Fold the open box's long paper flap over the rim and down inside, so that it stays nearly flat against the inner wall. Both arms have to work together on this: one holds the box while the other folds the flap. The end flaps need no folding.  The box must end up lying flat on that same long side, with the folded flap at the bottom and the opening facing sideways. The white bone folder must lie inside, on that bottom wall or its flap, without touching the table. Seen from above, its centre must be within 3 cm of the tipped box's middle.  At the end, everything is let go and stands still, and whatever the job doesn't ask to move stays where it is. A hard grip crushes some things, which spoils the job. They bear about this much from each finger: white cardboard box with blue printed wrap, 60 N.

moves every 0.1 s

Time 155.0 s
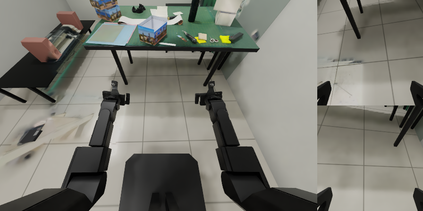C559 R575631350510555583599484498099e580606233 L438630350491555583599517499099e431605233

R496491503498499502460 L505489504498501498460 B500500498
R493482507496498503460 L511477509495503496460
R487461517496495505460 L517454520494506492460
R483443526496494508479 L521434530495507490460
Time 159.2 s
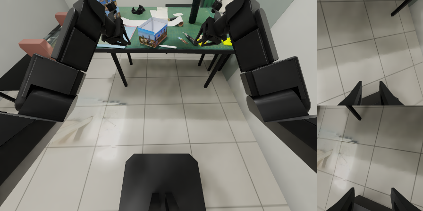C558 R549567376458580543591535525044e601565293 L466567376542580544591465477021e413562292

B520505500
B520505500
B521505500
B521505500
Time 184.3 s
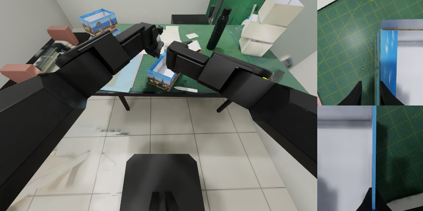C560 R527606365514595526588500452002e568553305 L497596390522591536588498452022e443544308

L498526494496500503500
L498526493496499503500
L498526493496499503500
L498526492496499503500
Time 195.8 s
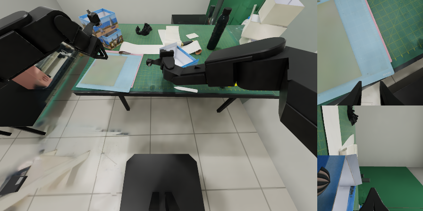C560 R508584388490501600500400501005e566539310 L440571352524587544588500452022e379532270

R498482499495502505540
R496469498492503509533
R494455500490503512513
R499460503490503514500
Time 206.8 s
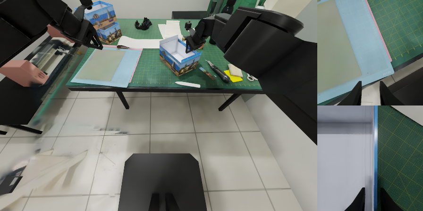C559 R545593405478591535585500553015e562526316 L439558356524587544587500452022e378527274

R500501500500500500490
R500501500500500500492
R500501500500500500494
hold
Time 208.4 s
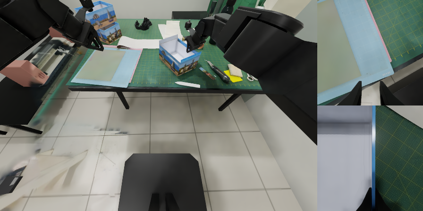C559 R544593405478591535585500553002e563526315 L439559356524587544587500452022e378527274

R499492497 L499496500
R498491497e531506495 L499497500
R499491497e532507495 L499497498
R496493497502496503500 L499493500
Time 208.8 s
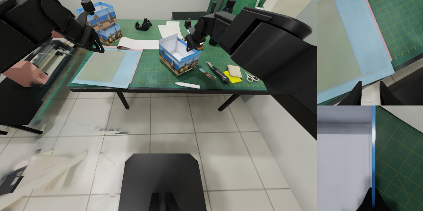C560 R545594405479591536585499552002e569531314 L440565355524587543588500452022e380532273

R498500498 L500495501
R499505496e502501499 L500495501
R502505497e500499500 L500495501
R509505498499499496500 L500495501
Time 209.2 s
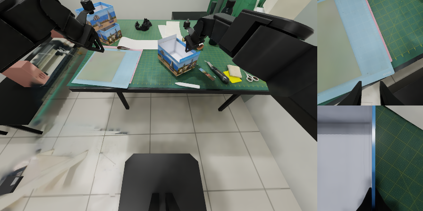C560 R544596404478591535584500554002e570531314 L440564355524587544588500452022e380531273

R507502499 L500497500
R505501500
hold
hold
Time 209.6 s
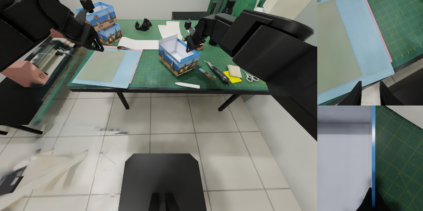C560 R545596404477591535585501553002e571532314 L440564355524587544588500452022e380531273

hold
hold
hold
hold
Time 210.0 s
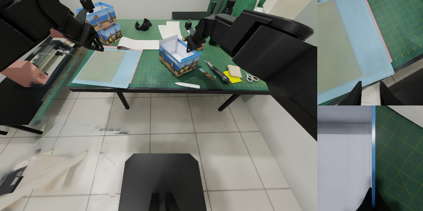C560 R545596404478591534585501552002e571532314 L440564355524587544588500452022e380531273

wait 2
R499495501502499498500
R497491501503497496500
R492483501506493491500
R492477503509491487500
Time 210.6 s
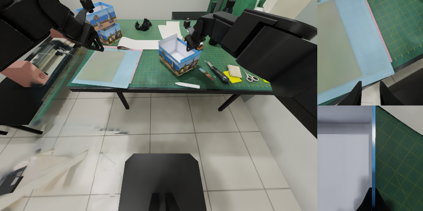C560 R545594404484591538583491555002e573531314 L440564355524587544588500452022e380531273

R487471502511488487500
R485466504512488487500
R484465503513488487500
R484468502514489487500
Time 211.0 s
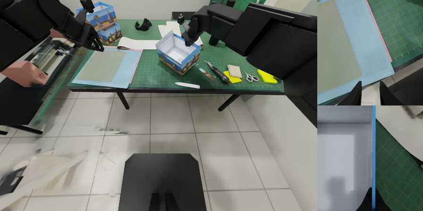C560 R541586405496587550571468562002e578528313 L440564355524587544588500452022e380531273

R483473498513489488500
R483475497513489488500
R483474497514488488500
R483474496515488489500
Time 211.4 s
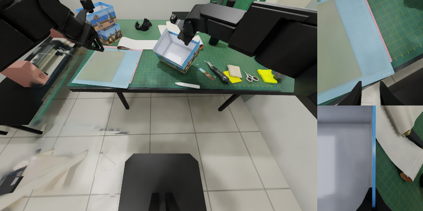C560 R537580404503577564555446563002e581526312 L440564355524587544588500452022e380531273

R485477495515489489500
R484480493514489490500
R484482492515489490500
R484481492516489491500e510501497
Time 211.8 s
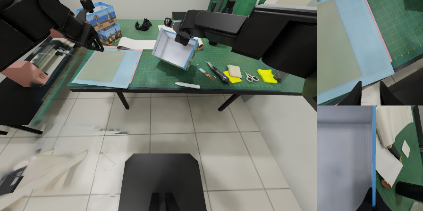C560 R532575403505562579537426556002e584526312 L440564355524587544588500452022e380531273

R485484491515489491500e510503496
R486491489514490493500
R486497487514490493500
R487504484514490492500
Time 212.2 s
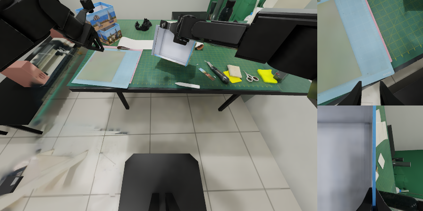C560 R527568401500541591522411540002e586526311 L440564355524587544588500452022e380531273

R488507483514490492500
R488506484514490493500
R490506485514490494500
R492508485514490495500
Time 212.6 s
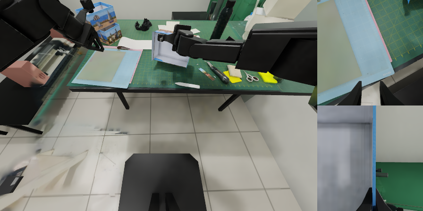C560 R523568397491520598508402520002e587530310 L440564355524587544588500452022e380531273

R494513485513491495500
R496516486511493496500
R497514488508494497500
R499511493506496498500
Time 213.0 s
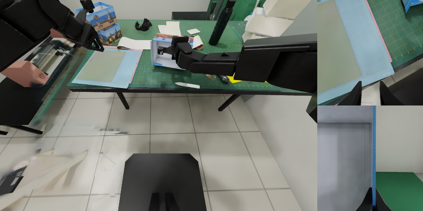C560 R520573392481506598502400506002e588536309 L440564355524587544588500452022e380531273

R501507496505498499500
R503508498504499499500
R501508497504498499500
R501507498
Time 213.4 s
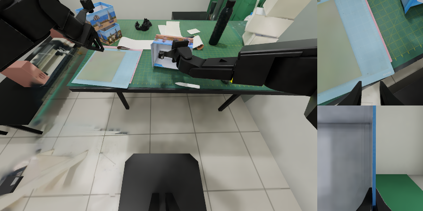C560 R521575391479500598501400500002e588538308 L440564355524587544588500452022e380531273

R501508498
R501504499
hold
hold
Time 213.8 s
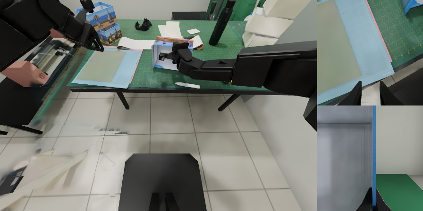C560 R521576391479500598501400501002e588539308 L440564355524587544588500452022e380531273

hold
R499500499501500500540
R500501499500500500540
R499502499500500500530
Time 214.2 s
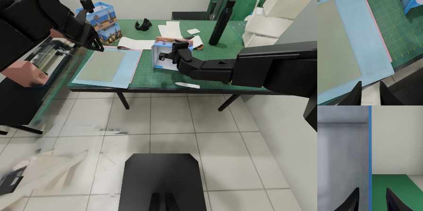C560 R521576391479499598501400499036e588540308 L440564355524587544588500452022e380531273

R499502499500500500509
R500503497
R500501496
R502499484
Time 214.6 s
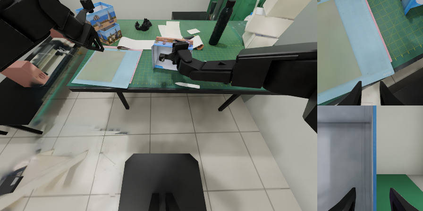C560 R521577390480499598500400499041e589540308 L440564355524587544588500452022e380531273

R504499472
R506501461497498500500
R508502459495499500500
R504499469496498500500
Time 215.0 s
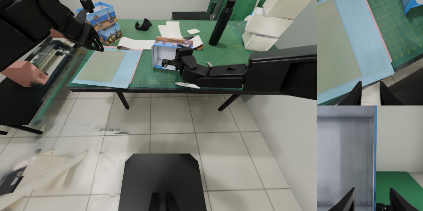C560 R525578379481502598500400502041e596539305 L440564355524587544588500452022e380531273

R503498476492499501500
R507499479487502501500e519490492
R511498479483502501500e522486490
R512492483483503502500
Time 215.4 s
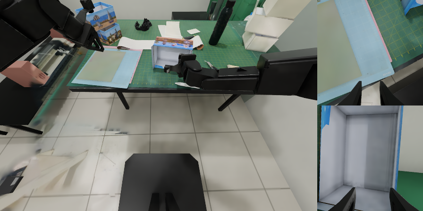C560 R528584370484522596499402522041e601538302 L440564355524587544588500452022e380531273

R511487485484503502500
R509486486485503502500
R510488486485503501500
R511491486484503501500
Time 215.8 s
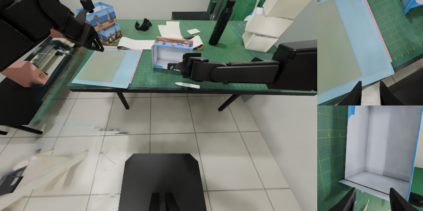C560 R533587363490550586502414551041e607531300 L440564355524587544588500452022e380531273

R512489487484503501500
R513488488484503501500
R512489489485503501500
R513490489485504501500e511488493
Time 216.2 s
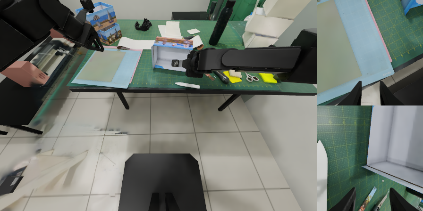C560 R538588356494572569505431572041e610526298 L440564355524587544588500452022e380531273

R512493489484504500500e508490494
R512494492484505501500
R510500497484505500500
R508501502485506500500
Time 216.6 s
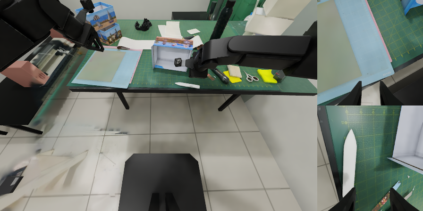C560 R542592350496588547509454588041e611524297 L440564355524587544588500452022e380531273

R504505504485506500500
R498507503484504500500
R498507504484504499500
R500505506487505499500
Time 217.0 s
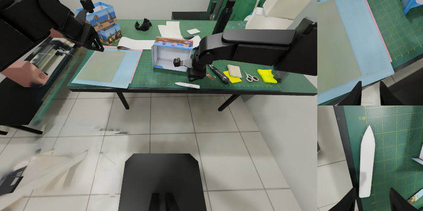C560 R541597348498597523515478596041e607524300 L440564355524587544588500452022e380531273

R501501507492504499500
R501501505493502499500
R500502502492502500500
R500502503493502500500
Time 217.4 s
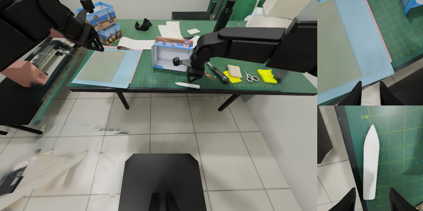C560 R541600348499599511518490598041e603525303 L440564355524587544588500452022e380531273

R500503502493502499500
R500502502495502499500
R499502502496502500500
R499502500495501500500
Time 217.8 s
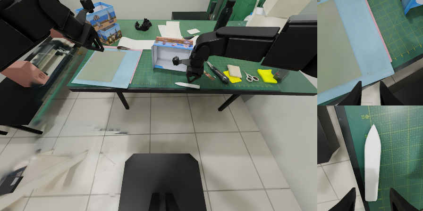C560 R542601348499600503520497598041e601525304 L440564355524587544588500452022e380531273

R500501501496501499500e491492505
Re493491504
R500498501
R498491506
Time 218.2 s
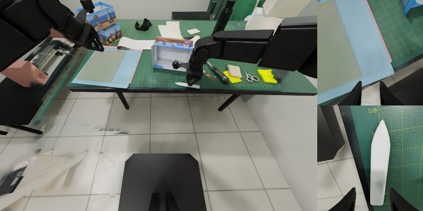C560 R542604346501600498520502598041e599525305 L440564355524587544588500452022e380531273

R498490506
R498490505
R498493503
R498496501
